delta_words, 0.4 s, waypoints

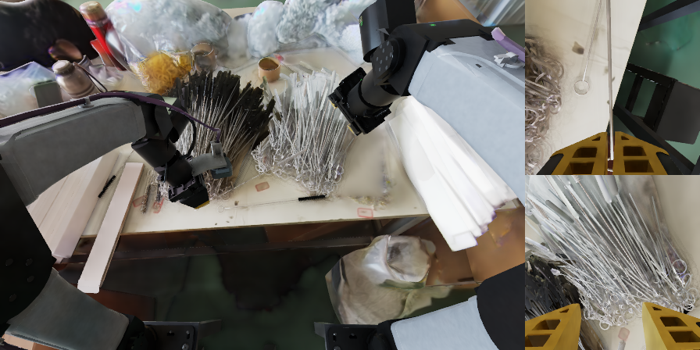R 163 371 360, -3 87 49, 57 42 -71, 40. L -148 480 215, 34 91 -22, 35 -35 -87, 1. Camera 570, -3 87 50, 100 4 0

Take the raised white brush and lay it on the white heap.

R left 35 down 7 near 21 tipnear 4 ccw 2 tipright 3 open 1 L right 51 up 30 near 12 tipnear 12 ccw 10 tipright 5 close 1
